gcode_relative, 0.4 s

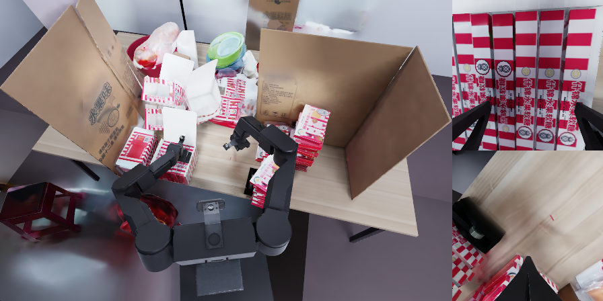R 530 -157 211, -7 12 -99, 89 46 -1, 0. L 549 183 155, 26 3 -96, -32 -94 -12, 94. Camera -158 -43 1390, 50 -3 -86, -11 -99 -2

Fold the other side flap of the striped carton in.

T1 G91 G1 X0.0 Y0.0 Z0.0 A0.0 B0.0 C0.0 S0.4
T2 G91 G1 X15.9 Y44.6 Z17.4 A-5.2 B1.3 C-0.4 S94.9
